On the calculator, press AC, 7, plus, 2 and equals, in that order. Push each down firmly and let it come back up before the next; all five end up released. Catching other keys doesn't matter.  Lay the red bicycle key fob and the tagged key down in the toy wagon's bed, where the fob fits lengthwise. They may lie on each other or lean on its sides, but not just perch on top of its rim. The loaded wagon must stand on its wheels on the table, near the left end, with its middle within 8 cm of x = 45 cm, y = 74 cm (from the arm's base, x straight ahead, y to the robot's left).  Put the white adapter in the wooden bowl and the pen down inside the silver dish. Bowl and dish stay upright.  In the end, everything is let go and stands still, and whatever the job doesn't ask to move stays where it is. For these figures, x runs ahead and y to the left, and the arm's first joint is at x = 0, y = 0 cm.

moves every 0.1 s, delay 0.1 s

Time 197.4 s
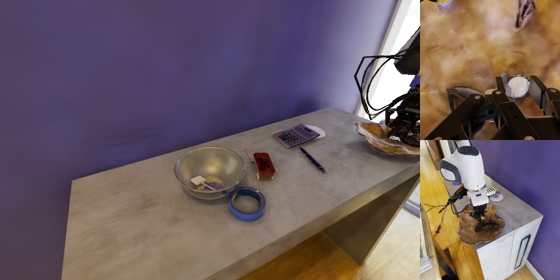C532 R663601413489599501412490547035e668438359

R452448479503497500490
R434457473505494499490
R421472468506492499490
R416484468506491498490
R416492472507490498490
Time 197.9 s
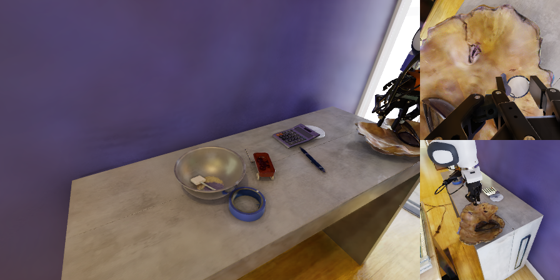C532 R643587406492600503409491541035e669430342

R417496476508490498490
R416498478508490498490
R414499481507490498490
R412501484507491498490
R411503487506491497490
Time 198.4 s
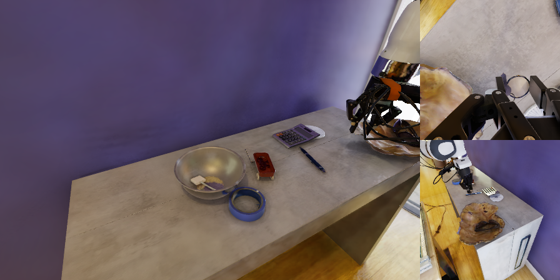C532 R611584394494599510404492527035e662430338

R411505487506491496490
R410506488505490495490
R408506488506490495490
R407507487506490495490
R406507486506489496490
